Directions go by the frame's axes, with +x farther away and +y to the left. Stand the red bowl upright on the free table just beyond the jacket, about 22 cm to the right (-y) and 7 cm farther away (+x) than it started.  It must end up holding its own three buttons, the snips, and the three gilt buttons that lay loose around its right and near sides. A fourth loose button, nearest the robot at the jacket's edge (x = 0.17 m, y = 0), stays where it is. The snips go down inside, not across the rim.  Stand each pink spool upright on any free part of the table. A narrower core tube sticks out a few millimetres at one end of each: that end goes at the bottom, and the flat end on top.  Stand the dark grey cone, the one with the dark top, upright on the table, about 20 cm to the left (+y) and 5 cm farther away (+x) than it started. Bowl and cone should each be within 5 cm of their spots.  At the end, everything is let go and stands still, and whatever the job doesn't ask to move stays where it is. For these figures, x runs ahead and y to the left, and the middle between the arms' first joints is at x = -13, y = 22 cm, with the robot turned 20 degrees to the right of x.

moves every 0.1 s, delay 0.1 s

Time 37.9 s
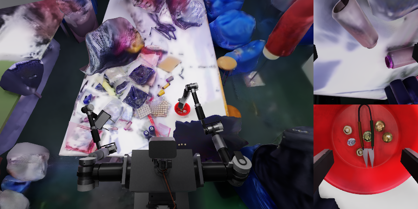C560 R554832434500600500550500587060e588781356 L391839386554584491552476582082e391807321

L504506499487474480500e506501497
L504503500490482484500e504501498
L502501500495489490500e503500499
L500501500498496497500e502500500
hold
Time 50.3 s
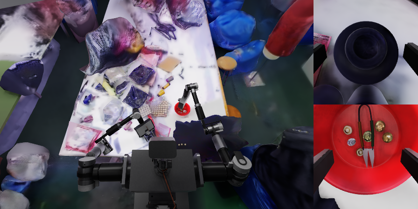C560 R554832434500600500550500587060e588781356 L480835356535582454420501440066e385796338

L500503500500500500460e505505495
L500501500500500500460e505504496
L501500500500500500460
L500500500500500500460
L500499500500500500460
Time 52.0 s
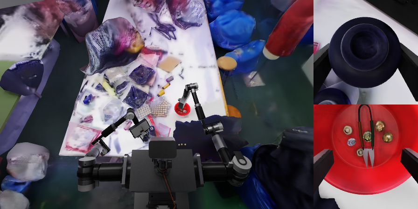C560 R554832434500600500550500587060e588781356 L468825351535582454420501440046e377797334

L405517500499495500490e437501450
L410512496501495502490e443496452
L439507495501497502490e462494468
L475503498e485496487
L495500499
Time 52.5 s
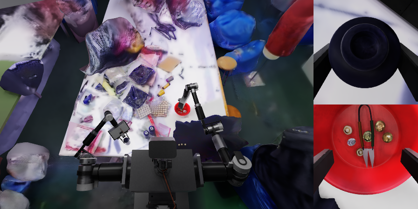C560 R554832434500600500550500587060e588781356 L429831350537582457424500435046e352797314

hold
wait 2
L500505500
L500509500
L500510500
L500510500
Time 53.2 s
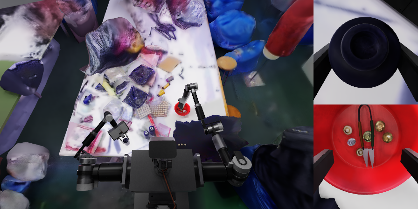C560 R554832434500600500550500587060e588781356 L428833350537582457424500435046e352797313

L500508500
L500505500
L500503499500500500522
L500501500500500500522
L500500500500500500512
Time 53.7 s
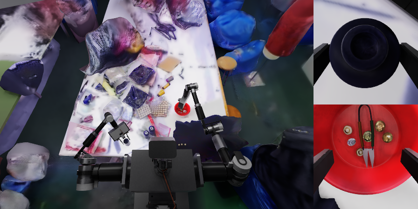C560 R554832434500600500550500587060e588781356 L428837350538582457424500435062e352798312

hold
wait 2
L497493503
L495487506
L491477517499494505484
L488468525498487509484
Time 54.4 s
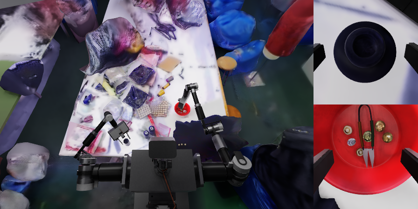C560 R554832434500600500550500587060e588781356 L427833352537582456425499434063e352797313

L493480517500492505495
L499495505e496494505
Le496496502
hold
hold
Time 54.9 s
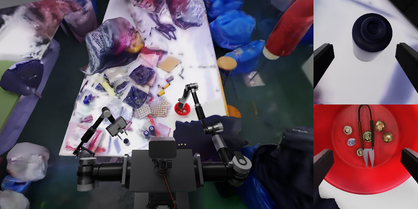C560 R554832434500600500550500587060e588781356 L425826357536584459432494427053e351793319

hold
L499501504500498502500e502500502
L498505513500494505500e507502505
L498509524499488508500e515506508
L498512534498481511500e522508511
L498515540497476513500e528509514
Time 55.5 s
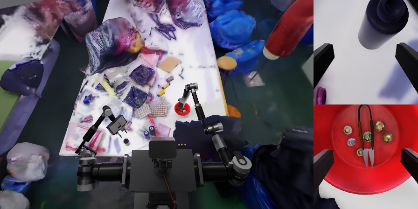C560 R554832434500600500550500587060e588781356 L423830364533587463444486418053e355794322

L498516542496473515500e534509517
L497517542495470518500e540508519
L499515539494469519500e544506520
L501513533493468520500e547503521
L503511528493468520500e548500520
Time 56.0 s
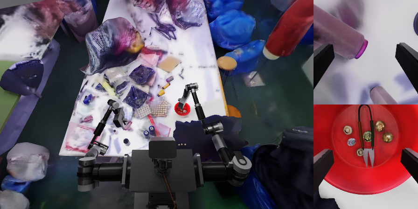C560 R554832434500600500550500587060e588781356 L420839386520593469505468406053e375798331

L506508521493470520500e549498519
L509505514492471521500e549495518
L512502509493474520500e546492516
L512499505494478518500e541491513
L512497501495482516500e536491510
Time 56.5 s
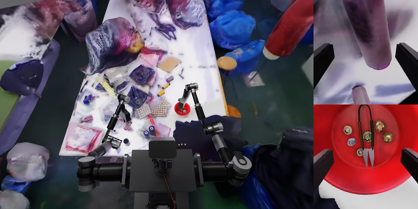C560 R554832434500600500550500587060e588781356 L422842395501592462566471431052e399796340

L511496500496486514500e530492508
L509497499497490510500e522493505
L505498500499495506500e512496503
L503499500e504499501
hold
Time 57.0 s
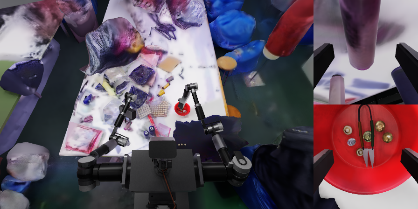C560 R554832434500600500550500587060e588781356 L426841395491589456583482448052e412793344

hold
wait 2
L500505500
L500511499500502500500
L500513498
L500513498
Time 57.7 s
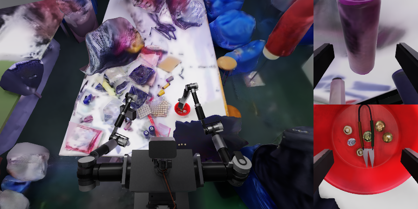C560 R554832434500600500550500587060e588781356 L427843395491590456583483447052e412793344

L500513498e491502499
L500512498e489502499
L498509499
L499506499
L499502500500501500460
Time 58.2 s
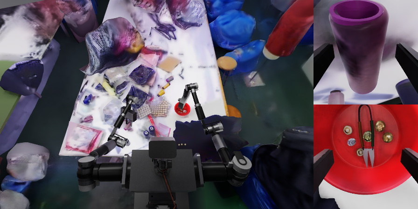C560 R554832434500600500550500587060e588781356 L427849394490590456582483446052e409794343

L500500500500501500460
L500500500500500500469
L500501500500500500469
L500500500500500500469
L500491500
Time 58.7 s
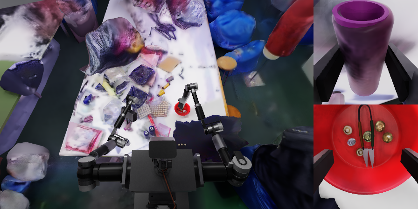C560 R554832434500600500550500587060e588781356 L427849394490589456582483446032e409794343

L500482500
L499471500
L498462499e494494507
L497459499505502493490e487501499
L495459498510505488490
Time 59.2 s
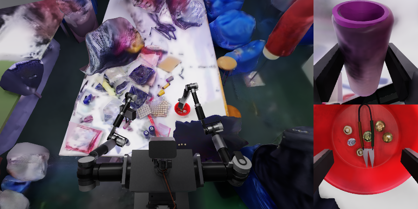C560 R554832434500600500550500587060e588781356 L427835393492590457581481445032e408793344

L497477500507503493490
L499497500
hold
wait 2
L501501499500500499490e500501499
L503503498500502495490e500503497
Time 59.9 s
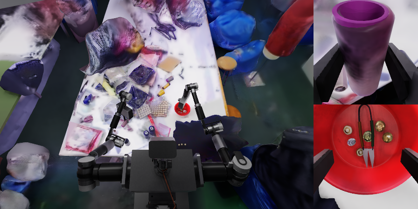C560 R554832434500600500550500587060e588781356 L425827393498593464578479441032e405795342

L506506497499504489490e500505494
L508508496499506485490e501507491
L510510495500507481490e501509488
L512511495502507478490e501512485
L512510495504508475490e501513483
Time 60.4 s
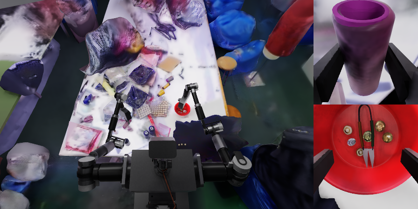C560 R554832434500600500550500587060e588781356 L429831391519591464562460433032e405798338

L511508496506508473490e502513482
L510507497509507473490e502513480
L508505498512505473490e502514478
L504504500514504474490e503513478
L500502502516502475490e503512478
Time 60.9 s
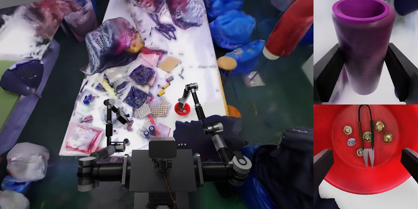C560 R554832434500600500550500587060e588781356 L435835390558578474527452417032e406805328

L497500502517500477490e504512478
L493499502518498480490e504511478
L489498503519497483490e504510479
L486498503519496486490e504508480
L485498502517495489490e504507482
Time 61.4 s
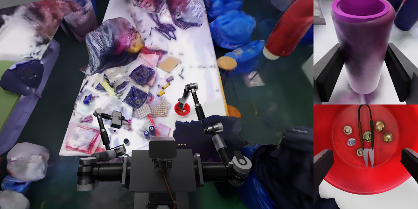C560 R554832434500600500550500587060e588781356 L432834392584555498513478403032e408811317

L486498501515495492490e503506484
L487498501512496495490e502505487
L489499500508497497490e502503491
L494500500505498498490e502502495
L498500500e501501497
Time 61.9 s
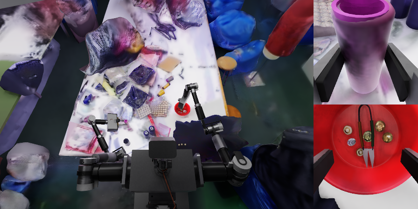C560 R554832434500600500550500587060e588781356 L425833393589543516518499402032e410813310

hold
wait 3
L500506499500500501490
L500511499500500503490
L501513499
L501513500
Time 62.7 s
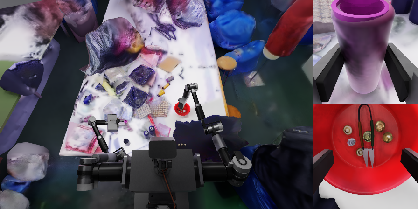C560 R554832434500600500550500587060e588781356 L425836393588545517518501402032e409814308

L500509500e490503492
L499506499e489503492
L499504498499500500521
L500501500499500500521
L500500500500500500511
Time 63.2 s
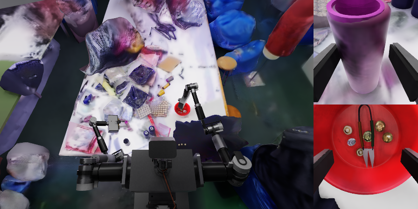C560 R554832434500600500550500587060e588781356 L426839393588544517518501402047e407815306

hold
hold
hold
L500491500
L500482500
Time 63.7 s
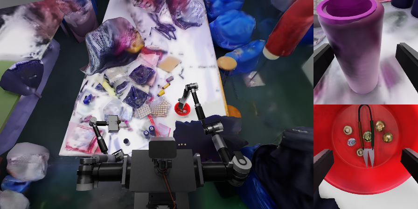C560 R554832434500600500550500587060e588781356 L426839393588545517518500402053e407815306

L500471500
L500461501
L500459501500500500529e496497508
L500459501501500500529e494497509
L500477500501500501505
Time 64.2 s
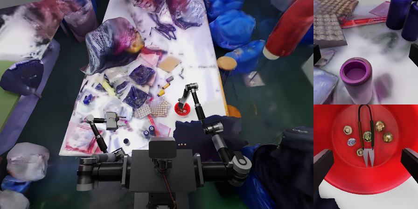C560 R554832434500600500550500587060e588781356 L426821392588544516518499402079e407814310

L500494501
hold
hold
hold
hold
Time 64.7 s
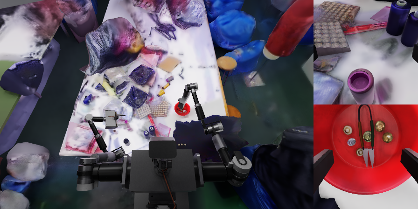C560 R554832434500600500550500587060e588781356 L426817393588545517519501402082e407813311

hold
hold
hold
hold
hold
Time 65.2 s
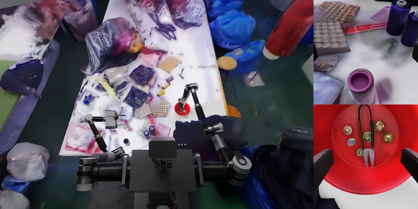C560 R554832434500600500550500587060e588781356 L426817393588545517519501402082e407813311

hold
hold
hold
hold
hold
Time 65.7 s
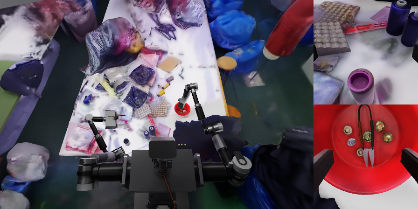C560 R554832434500600500550500587060e588781356 L426817393588545517519501402082e407813311

done
